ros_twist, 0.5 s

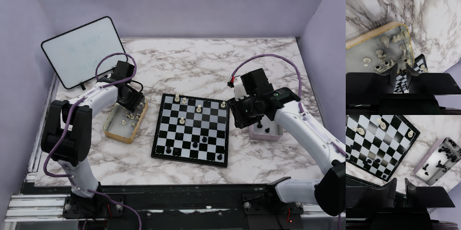R 252 -201 138, 38 18 -91, 44 -90 0, 28. L 376 163 52, 39 -11 -91, 73 -56 38, 27. Camera -169 45 953, 48 -1 -88, -2 -100 1

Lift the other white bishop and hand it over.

right_twist: {linear: {x: 0.000, y: 0.000, z: 0.000}, angular: {x: 0.00, y: 0.00, z: 0.00}}
right_gripper: {position: 0.027}
left_twist: {linear: {x: 0.012, y: -0.008, z: -0.040}, angular: {x: 0.03, y: 0.08, z: -0.02}}
left_gripper: {position: 0.027}
